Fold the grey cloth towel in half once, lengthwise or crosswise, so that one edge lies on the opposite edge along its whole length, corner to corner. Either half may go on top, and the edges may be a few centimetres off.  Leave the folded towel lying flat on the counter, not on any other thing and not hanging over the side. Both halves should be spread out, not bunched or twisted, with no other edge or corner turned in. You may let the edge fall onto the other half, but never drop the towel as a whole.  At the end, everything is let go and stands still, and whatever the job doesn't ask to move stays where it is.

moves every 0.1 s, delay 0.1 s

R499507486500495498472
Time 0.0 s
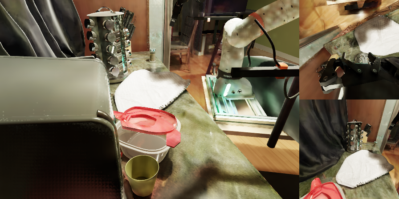C531 R530545510474593525478520404086e667496480

R497513473499491497472
R496519460499486495476
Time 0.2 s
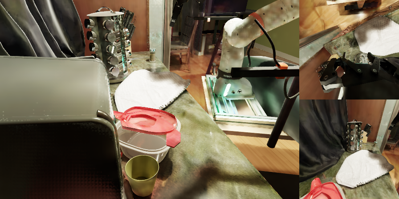C531 R530546509474593525480520404073e667496481

R496516466499488496486
R495517464499487496500
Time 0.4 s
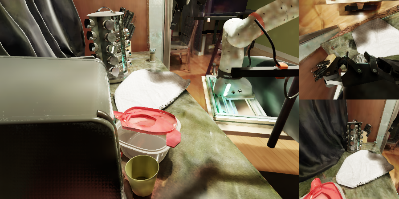C531 R530549503475594523487520403059e667495484

R494519462498486496500
R493522456498484495500
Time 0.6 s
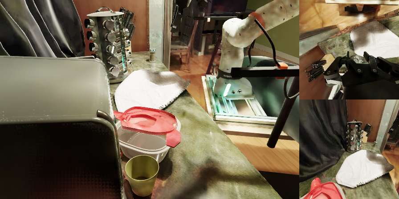C531 R530551498476595522493520402059e666494486

R493517465498487496500
R493518464498487496500
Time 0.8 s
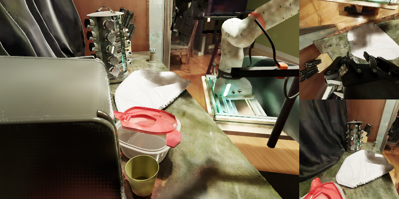C531 R530554493477595520500520402059e665493488

R492519462498486496500
R492523456498484495500
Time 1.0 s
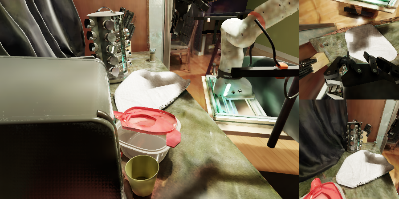C531 R529557487477596517508519402059e663491491

R493518465498487496500
R494520464498487496500
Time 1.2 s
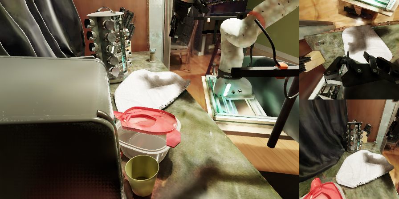C531 R528560483478596516514519403059e661489492

R493520461498486495500
R493523456498484495500
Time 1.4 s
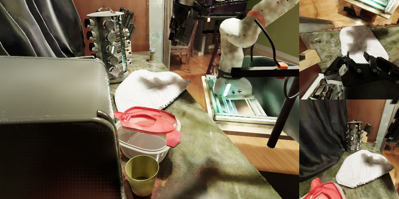C531 R528562478479597514519518404059e659487493

R494518464498487496500
R493519463498487495500
